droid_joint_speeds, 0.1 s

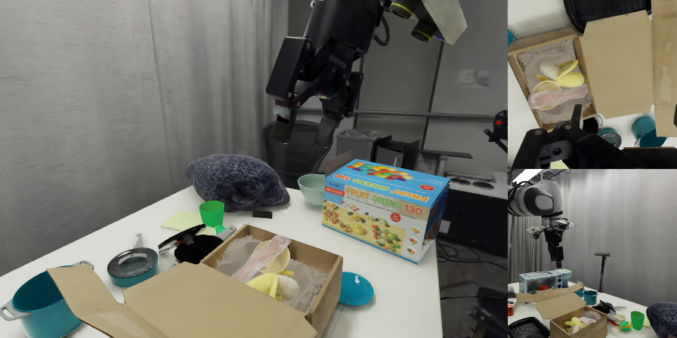R joints 25 -20 -11 -128 4 124 27, 496 143 372, 20 19 -96, 21 95 23, 88. Camera 372 448 452, 51 -80 -32, -84 -54 -1

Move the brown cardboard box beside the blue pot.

[-0.25, 0.11, 0.29, -0.27, -0.39, 0.22, 1.48, 0.13]
